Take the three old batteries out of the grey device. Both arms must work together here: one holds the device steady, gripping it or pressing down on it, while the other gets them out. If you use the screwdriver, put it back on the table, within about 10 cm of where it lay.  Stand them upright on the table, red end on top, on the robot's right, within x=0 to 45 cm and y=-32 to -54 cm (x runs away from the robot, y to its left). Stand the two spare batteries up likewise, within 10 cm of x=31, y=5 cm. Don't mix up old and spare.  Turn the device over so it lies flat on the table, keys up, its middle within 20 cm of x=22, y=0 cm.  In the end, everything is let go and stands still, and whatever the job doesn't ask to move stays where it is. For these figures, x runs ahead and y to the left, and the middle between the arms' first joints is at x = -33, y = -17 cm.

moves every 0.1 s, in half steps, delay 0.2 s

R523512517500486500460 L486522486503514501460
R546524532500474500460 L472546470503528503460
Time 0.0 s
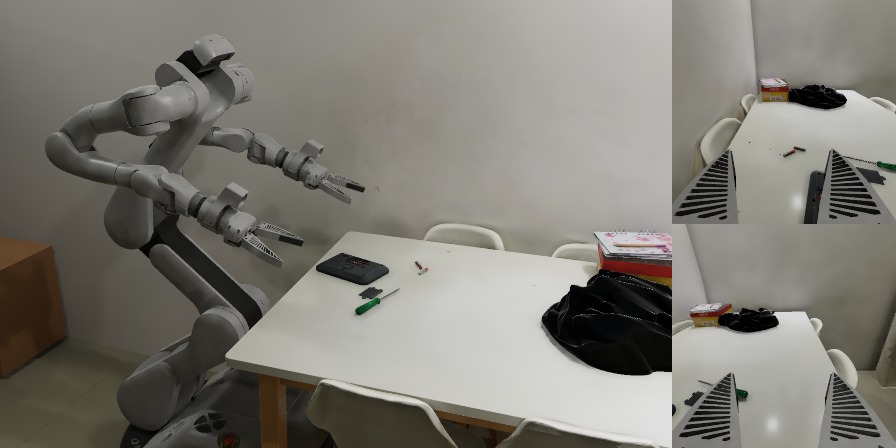C520 R470654638588535470467502406119e325607710 L514656756587536467465497406119e361603815

R545522530499476498460 L473544472503526503460
R548520531499474498460 L474542471503526503460
R554524536499470498460 L470548464503532503460
R547520530499474498481 L476540469503526501460
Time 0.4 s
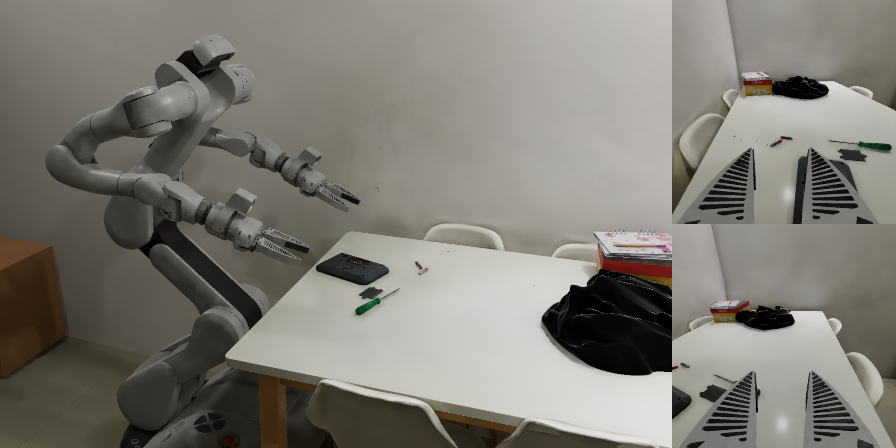C520 R477658643592535483481502402055e327616703 L509663752581538455452499413055e364603820

R549520529499474498500 L476540470503526501473
R554524536498470501500 L470548466503532503491
R546520528497476499500 L474540471503526501500
R548518527499474498500 L479542472503524501500
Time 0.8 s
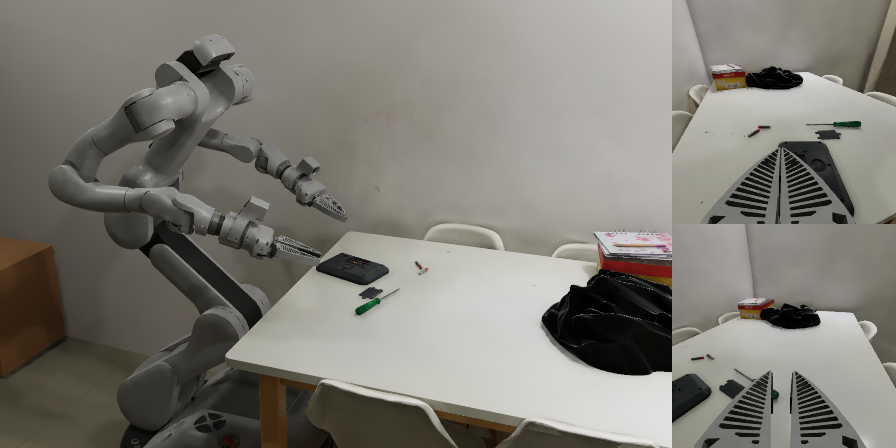C520 R487663650594535501500502400024e332627691 L503673746569541441435500424000e370604826

R554522536499470498500 L474552471503528501500
R546518526497474499500 L481546477503524501500
R547518530499474498500 L493542488502512499500
R554524536499470498500 L498546494502506499500
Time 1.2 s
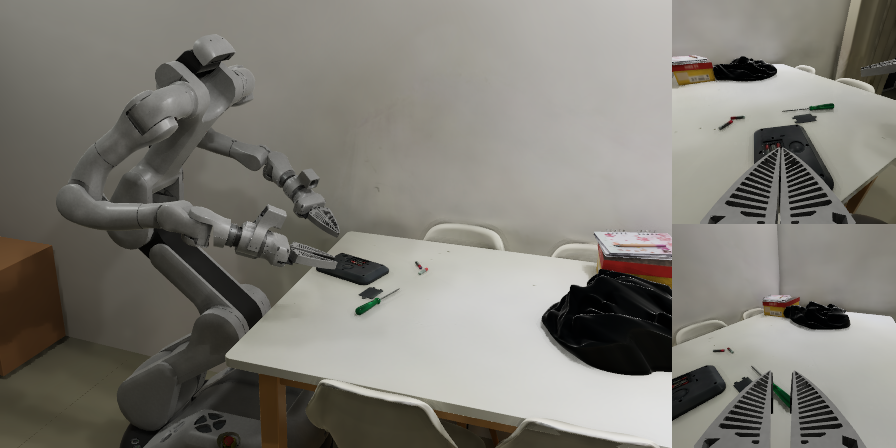C520 R496668656592535518519502402024e340637677 L498682740557544430423499437000e377608831

R548516527499476498500 L499540496
R549514524497474499500 L501518497
R555520533499470498500 L501502497
R549516522499476496500
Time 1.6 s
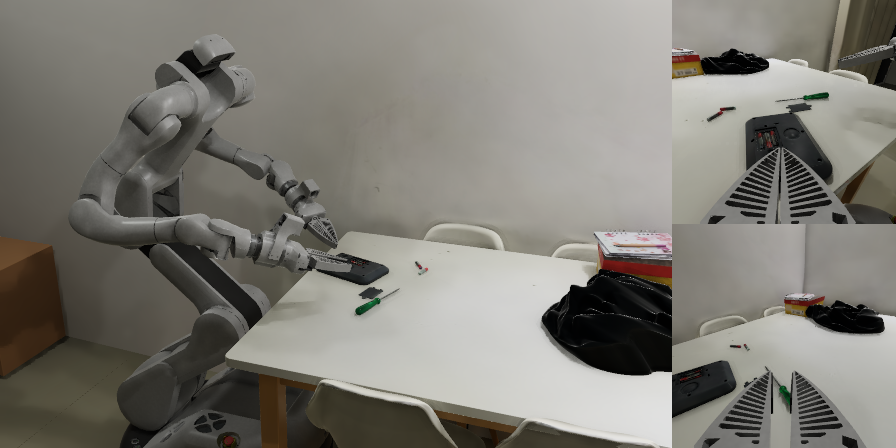C520 R504673663587534535536502407024e351643666 L497690739554544428420499440000e381612832

R551514522499476496500
R554520531497470499500
R550512520497476499500
R552512515497476497500
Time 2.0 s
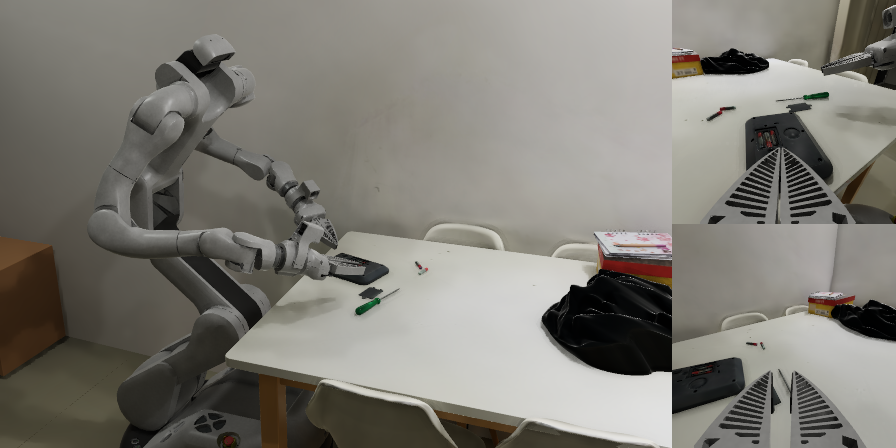C520 R513678671579534551554502416024e365647656 L497690739554544428420499440000e381612832

R555520529499470496500
R551514517497476497500
R547514511497484497500
R537520514499486498500
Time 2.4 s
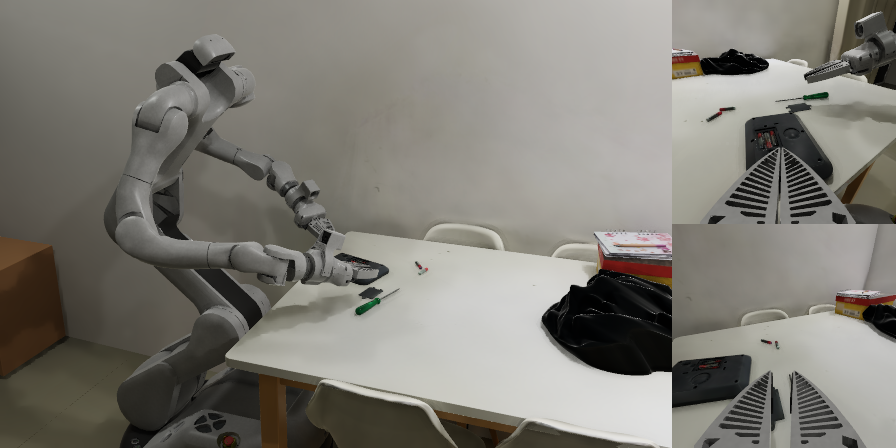C520 R522683677568534565569501427024e382649649 L497690739554544428420500440000e381612832

R531520514499488498500
R527514509499492498500
R518514508
R511514507e512496493
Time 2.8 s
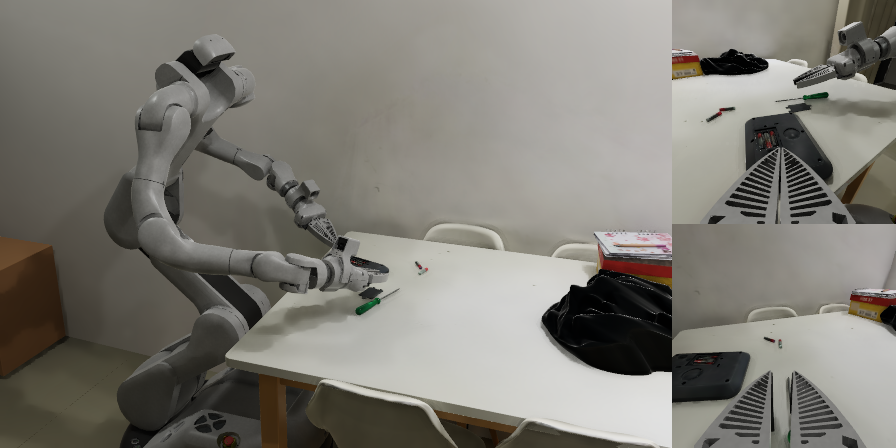C520 R528687680562534571575500434024e394649647 L497690739554544428420500440000e381612832

R507516506e507496491
R508512499
R506508500
R505508502
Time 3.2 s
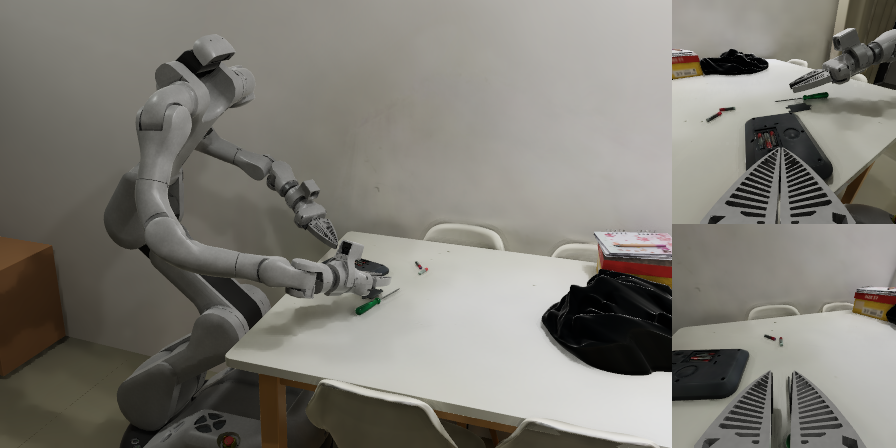C520 R530691682561534572576500435024e397649647 L497690739554544428420500440000e381612832

R505510502
R505510502
R505508502
R504504500
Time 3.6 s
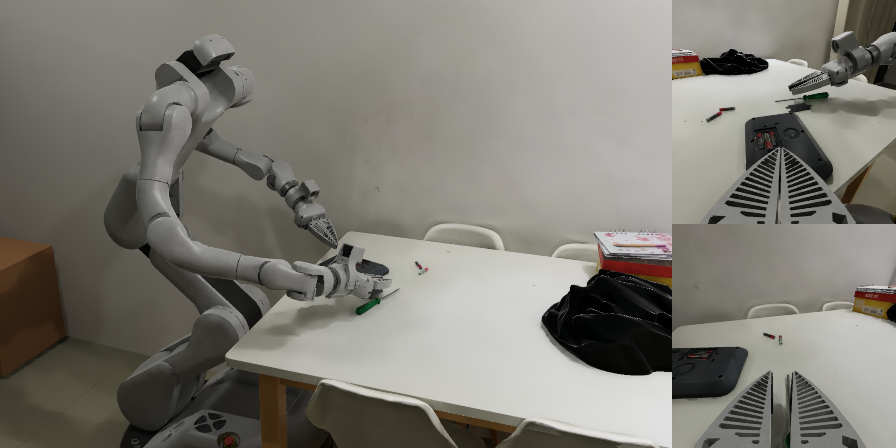C520 R530692682561534572576500435024e398649647 L497690739554544428420500440000e381612832

hold
hold
hold
hold
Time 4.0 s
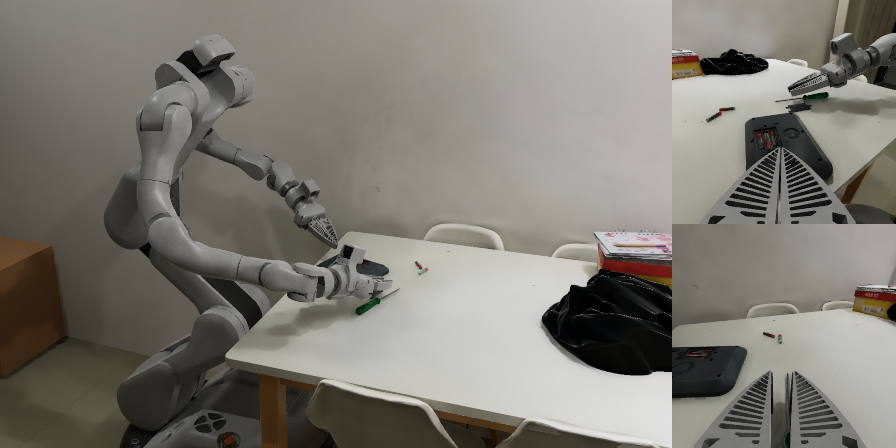C520 R531693682561534572576500435024e399649648 L497690739554544428420500440000e382613832

R512510504 L506512498
R522518507 L511524496
R524518506 L512524498
R521518505 L511518500
R511518502 L505516502
R506516500 L501514504
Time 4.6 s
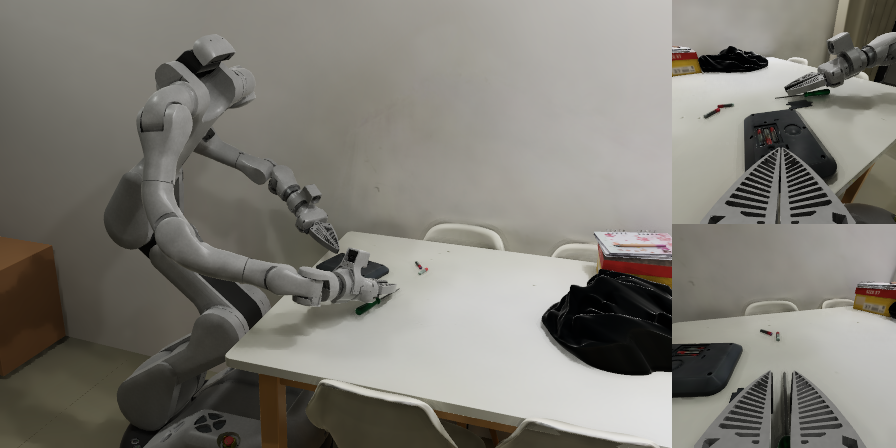C520 R534697684561534572576500435024e403649649 L498694738553544428420500440000e383615832

R502510499 L500512504
R500506500 L498512507
R500504500 L496516508
R500504500 L495518510
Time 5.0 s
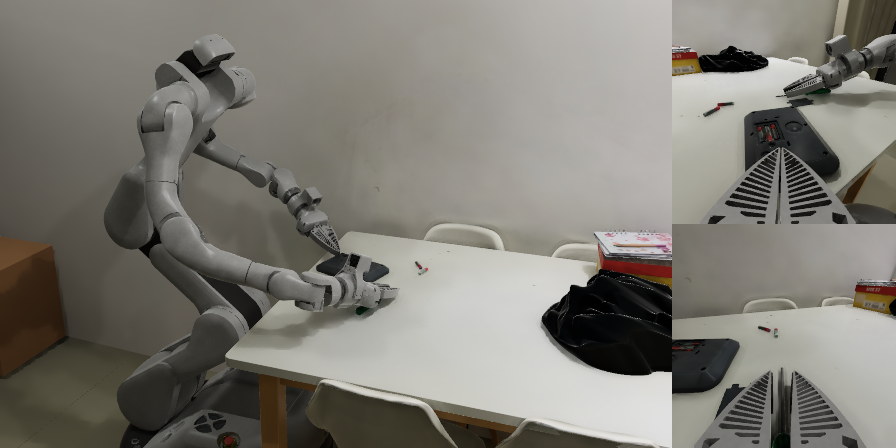C520 R535699684561534572576500435024e405649650 L499696738554543428420500440000e384616832

R500504500 L493522511
R500504500 L492526514
L492526514
L492526514504498505500
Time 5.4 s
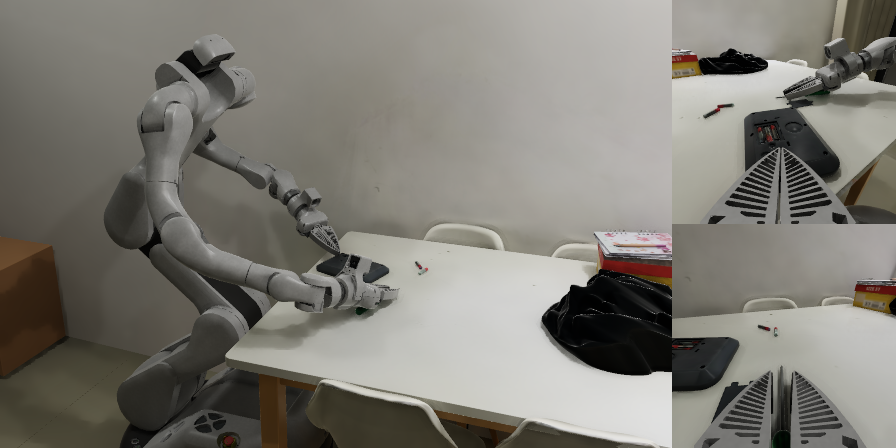C520 R535700684561534571576500435024e405649650 L499696738554542427420501441000e384617831

L492526514504498505500
L492526514504498505500
L492526514504498505500
L492526514504498505500
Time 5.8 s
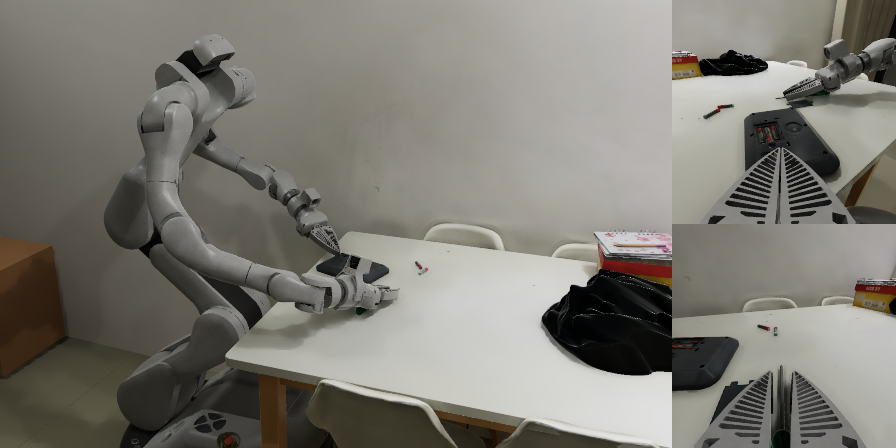C520 R535700684561534571576500435024e405649650 L498696738554541427420501441000e384617831

L492526514504498505500
L492526514505498507500
L492526514505498507500
L492526514505498507500
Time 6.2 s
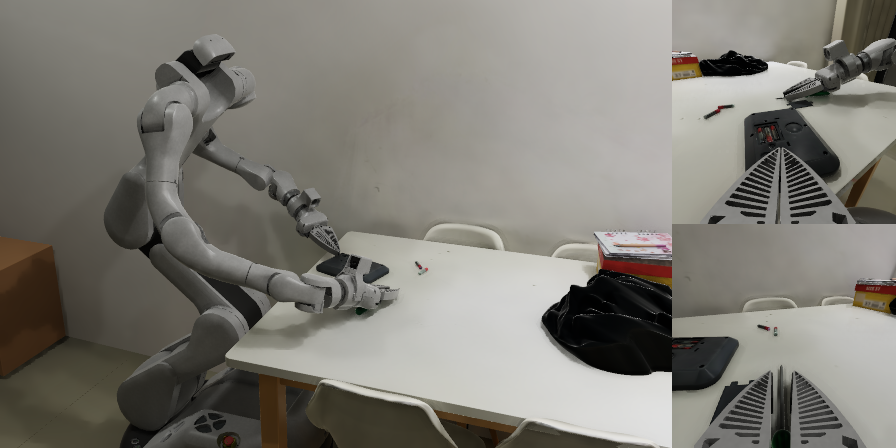C520 R535700684561534571576500435024e405649650 L498696738554541427420501441000e384617831

L492526514505498507500
L492526514505498507500
R501502502 L492526514504498505500
R501504502 L492526514504498505500
R500506500 L492526514504498505500
R499508498 L492526514505498507500
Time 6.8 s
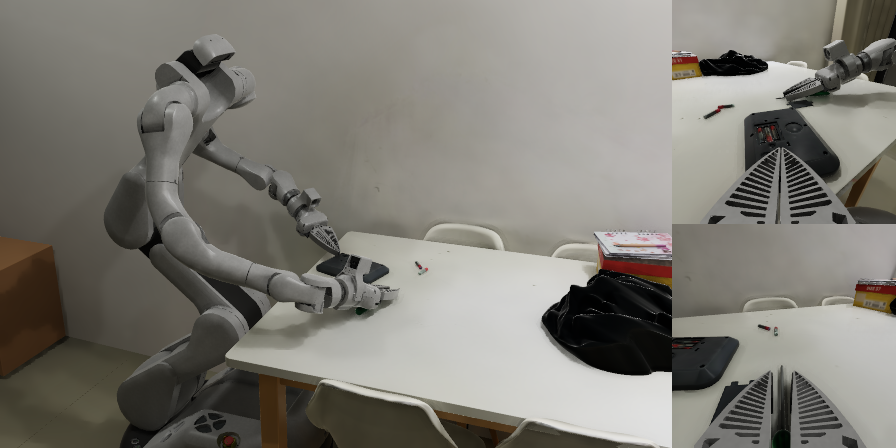C520 R535701684561534572576500435024e406649650 L498696738554541427420501441000e384617831

R500500500 L492526514505498507500
L492526514505498507500
L492526514505498507500
L492526514505498507500
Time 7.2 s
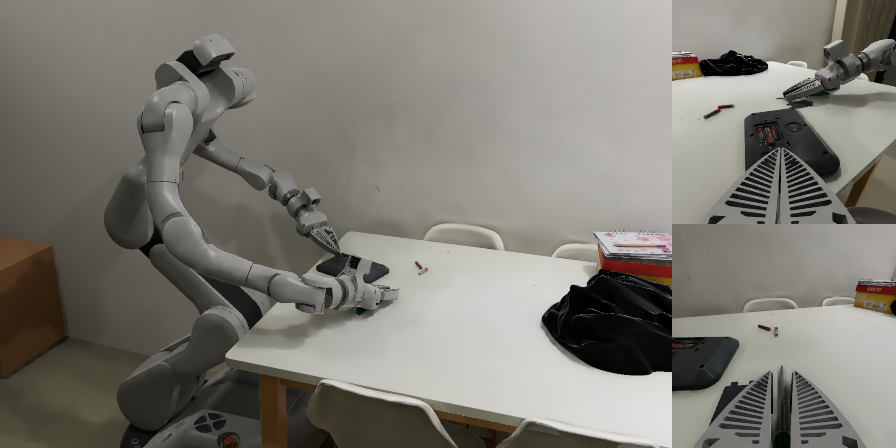C520 R535700684561533572576500435024e406649650 L498696738554541427420501441000e384617831

L492526514504498505500
L492526514504498505500
L492526514505498507500
L492526512505498507500
L492526512505498507500
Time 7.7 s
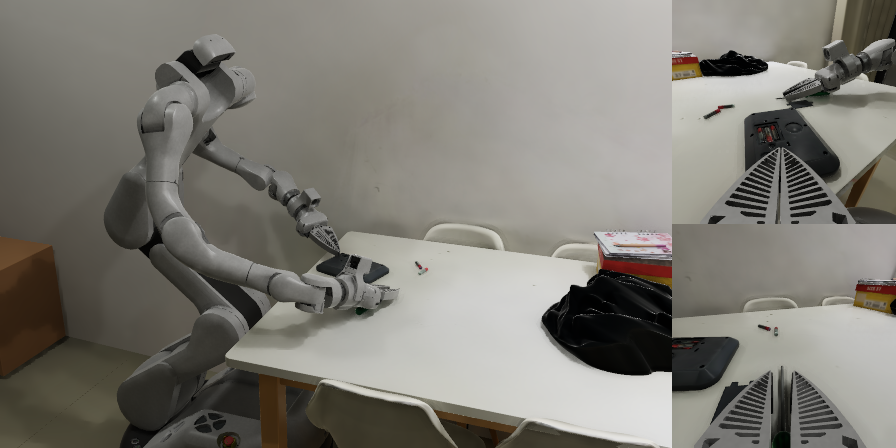C520 R535701684561534572576500435024e406649650 L498696738555541427420501441000e384617831

L492526514504498505500
L492526514504498505500
R500502500500500500476 L492526514505498507500
R500502500500500500476 L492526514505498507500
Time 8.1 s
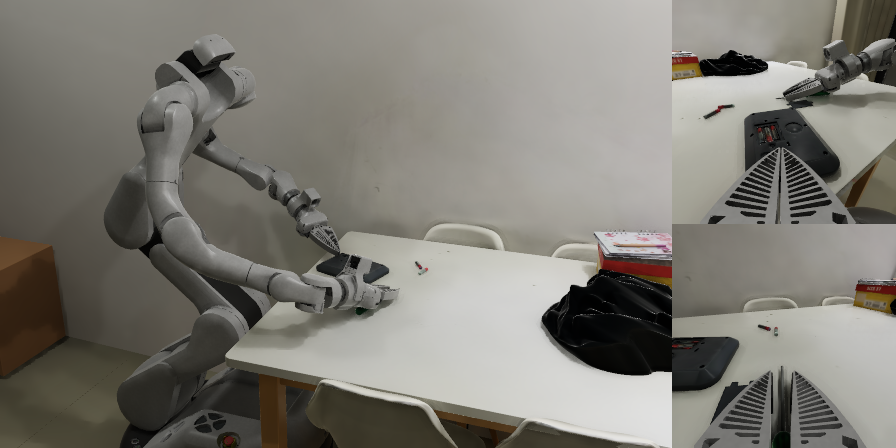C520 R535701684561534572576500435024e406649650 L498696738555541427420501441000e384617831

R500502500500500500494 L492526514505498507500
L492526514504498505500
R500484500 L492526514504498505500
R500466500 L492526514505498507500
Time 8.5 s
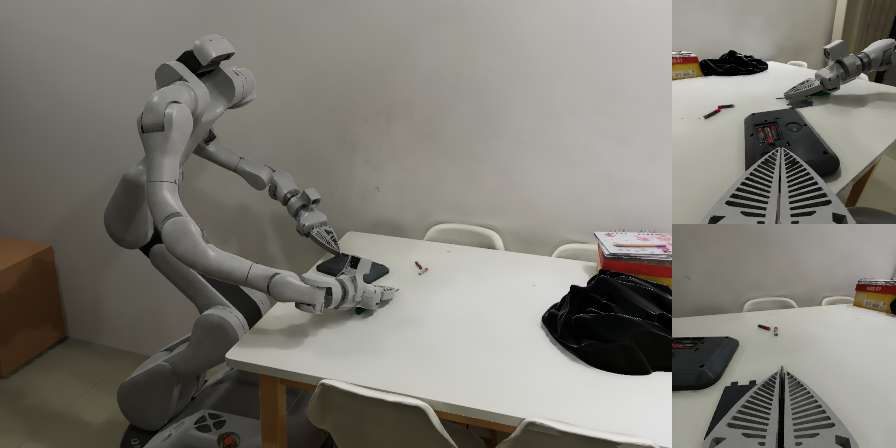C520 R535701684561534572576500435003e405649650 L498696738554541427420501441000e384617831

R477452502497500503497 L492526512505498507500
R454452508492500507497 L492526512505498507500
R433466514487500511497 L492526514504498505500
R423478516485500512497 L492526514504498505500
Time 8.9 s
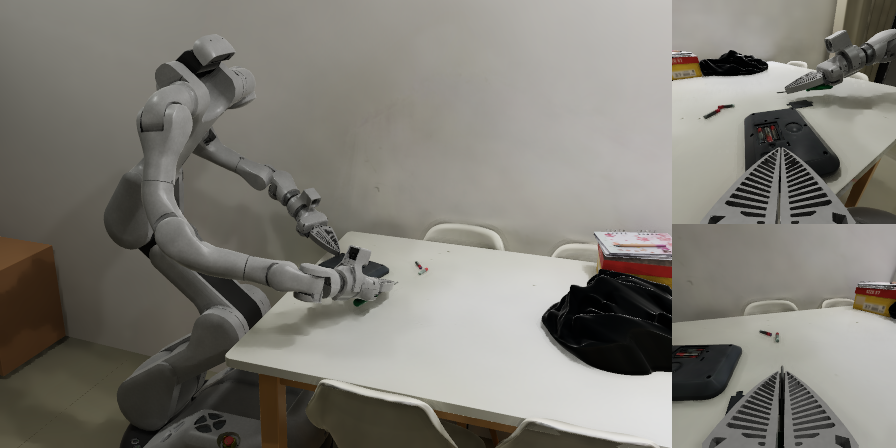C520 R533694684561536571576500435003e400649648 L498696738554541427420501441000e384617831

R423486516487500511497 L492526514505498507500
R423488516488500513497 L492526514505498507500
R423488516486500514497 L492526514505498507500
R425486515485500512497 L492526514504498505500
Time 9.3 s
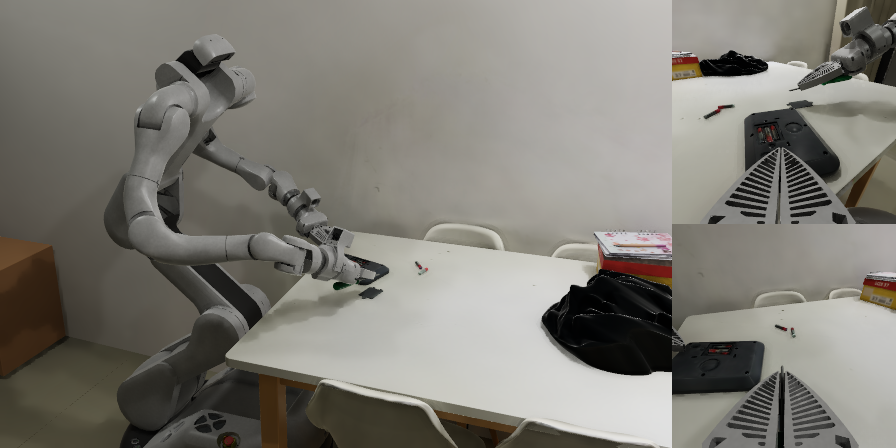C520 R519689687558547567576500434003e386647644 L498696738555541427420501441000e384617831

R425486515485500512497 L492526514504498505500
R425486515486500514497 L492526514505498507500
R431486515487498511497 L492526512505498507500
R457490510492498507497 L492526514505498507500
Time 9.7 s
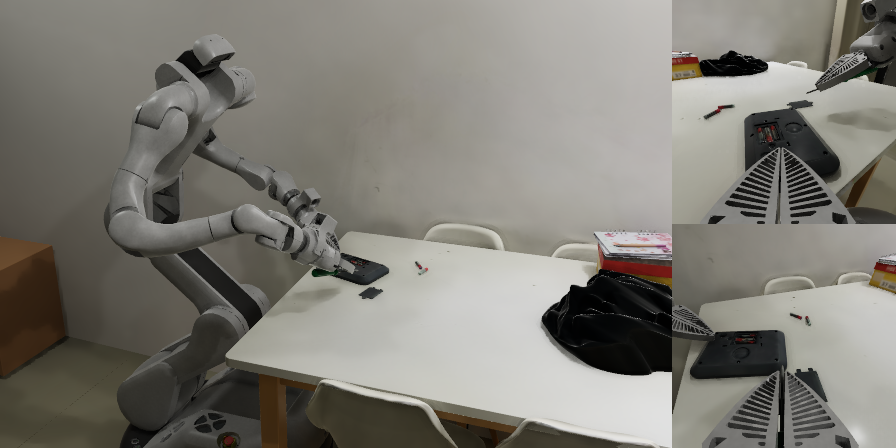C520 R505686689554558561575500434003e376644640 L498696738555541427420501441000e384617831

R464492507493500505497 L492526514505498507500
R466490506493500505497 L492526514505498507500
R465490509494500507497 L492526514504498505500
R474492503493500505497 L492526514504498505500
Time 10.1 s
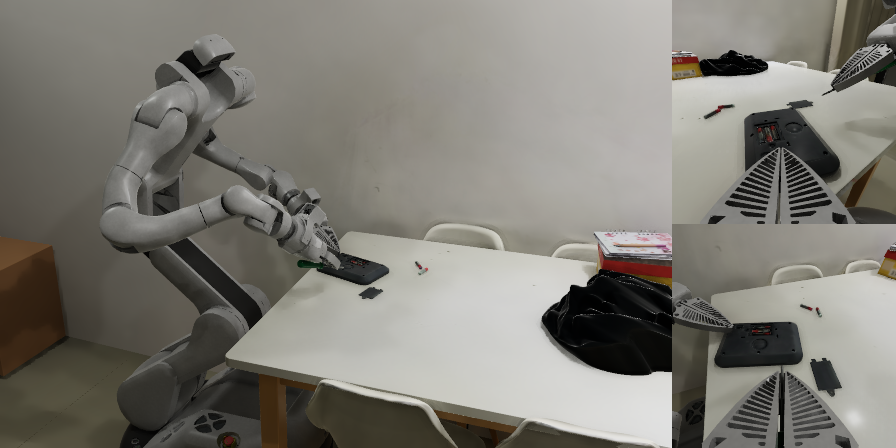C520 R496684691550565557575500434003e372642638 L498696738554541427420501441000e384617831

R480492503 L492526514504498505500
R484494502497500503497 L492526512505498507500
R484496504 L492526512505498507500
R489494504 L492526514505498507500
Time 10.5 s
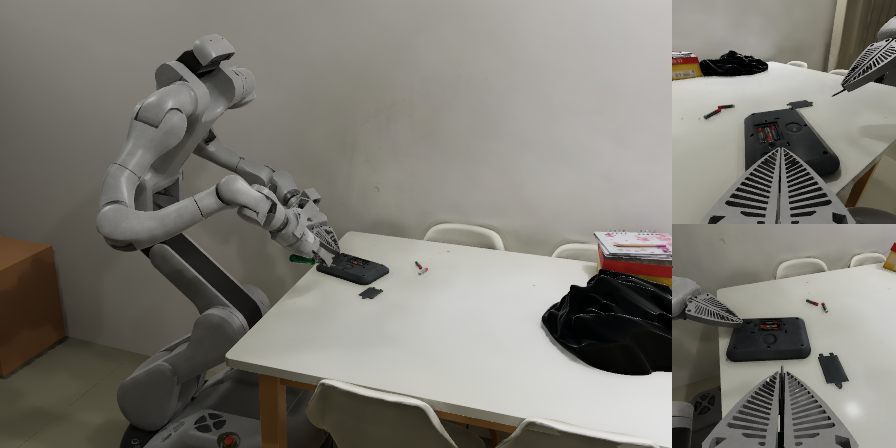C520 R491683692548568555575500434003e370641637 L498696738555541427420501441000e384617831

R489494504498500501497 L492526514505498507500
R487496505 L492526514504498505500
R489496504496500501497 L492526514504498505500
R492496501 L492526514505498507500
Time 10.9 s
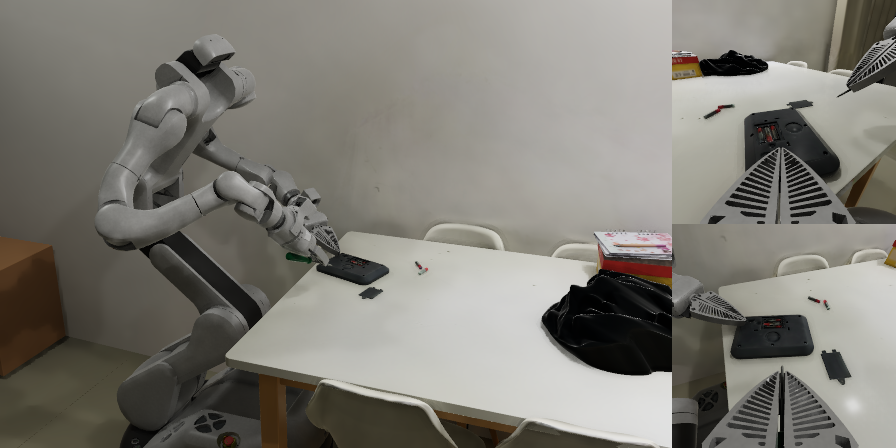C520 R489683692547570554575500434003e370641637 L498696738555541427420501440000e384617831

R496496501 L492526514505498507500
R501496502 L492526514505498507500
L492526514504498505500
L492526514504498505500
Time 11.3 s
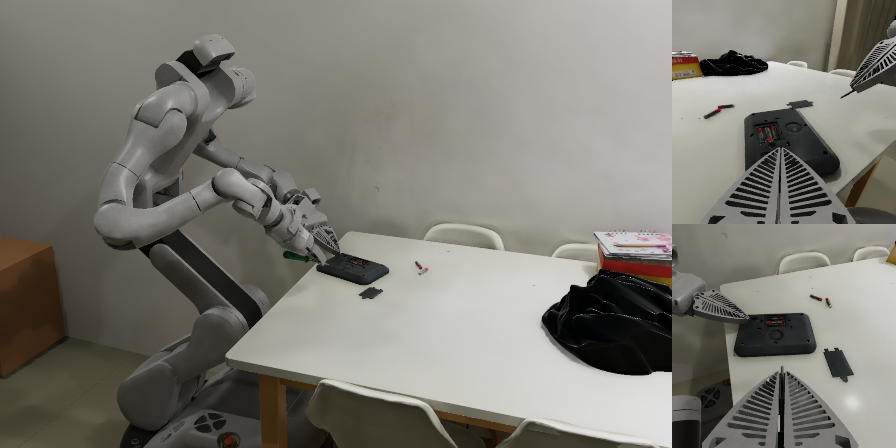C520 R487683693547571553575500434003e369640636 L498696738555541427420501440000e384617831

L492526514505498507500
L492526514505498507500
L492526514505498507500
L492526514505498507500
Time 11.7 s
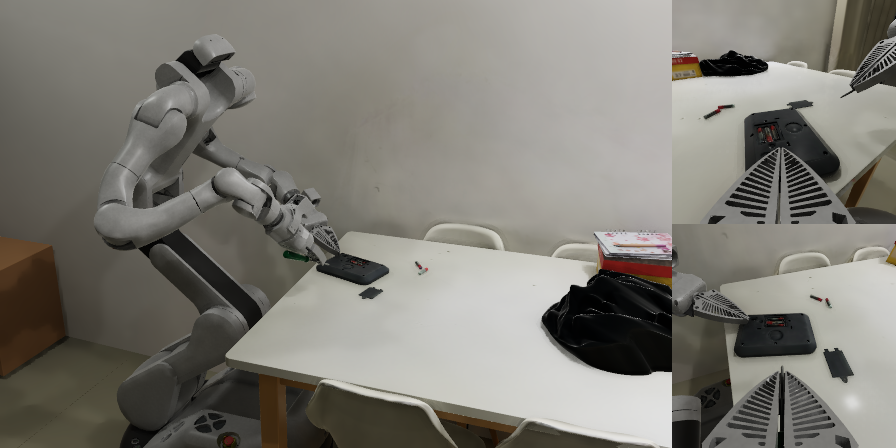C520 R487682693547571553575500434003e370640637 L498696738555541427420501440000e384617831

L492526514505498507500
R507498519502512510497 L492526514504498505500
R513498540503526520497 L492526514504498505500
R522488547509528514497 L492526514504498505500
R521482528502518510497 L492526514505498507500
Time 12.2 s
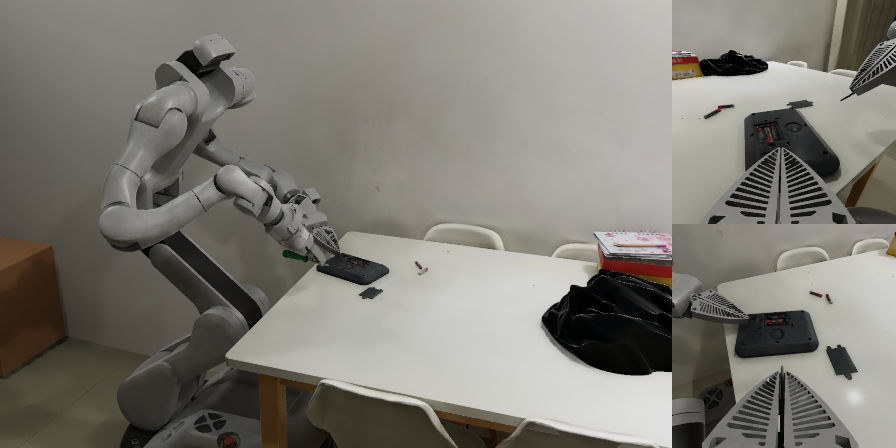C520 R487684695546573550571504430003e373642638 L498696738555541427420501441000e384617831

R511490534498522518497e618448397 L492526514505498507500
R516496526493532528497e650452409 L492526514505498507500
R517494534492544537497e664452425 L492526514505498507500
R515490539493552543497e684410387 L492526514505498507500
